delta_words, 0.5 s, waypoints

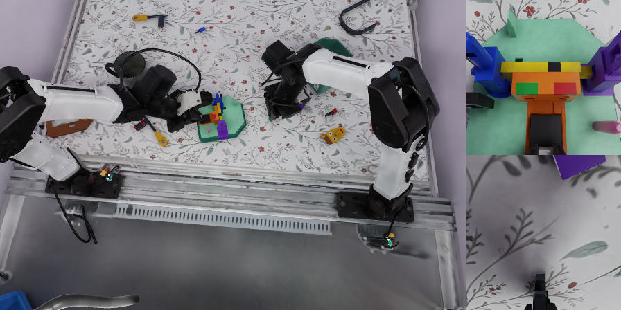R 123 829 391, -20 97 -12, 46 -1 -89, 10. L -96 811 376, 67 73 12, 17 1 -99, 10. Camera 854, 0 95 31, 100 -1 0

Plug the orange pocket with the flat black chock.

R right 0 tipaway 0 close 10 L right 1 down 5 tipleft 1 close 10
